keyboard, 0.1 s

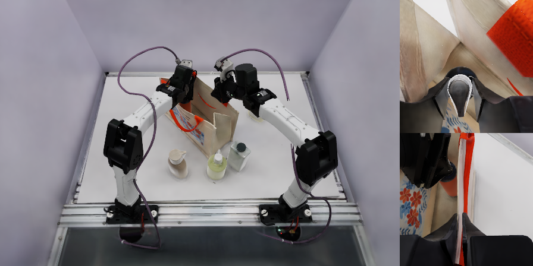R 57 714 597, -67 44 60, 69 5 72, 7. L -68 786 655, 6 63 77, 100 0 -8, 33. Camera 961, 0 87 50, 100 0 0

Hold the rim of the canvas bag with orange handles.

R> x7 L> x33
